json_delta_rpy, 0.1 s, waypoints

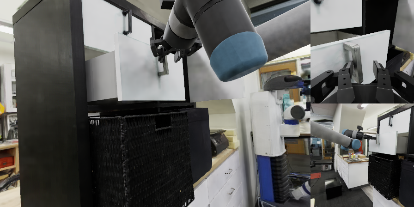R 634 49 520, 68 -71 -18, -72 -69 -1, 37. Camera 376 524 370, 56 -83 4, -83 -56 -7

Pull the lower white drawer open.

{"arm": {"position": {"x": -6.0, "y": -0.7, "z": 0.2}, "rotation": {"roll": -0.2, "pitch": 0.0, "yaw": -0.5}}}
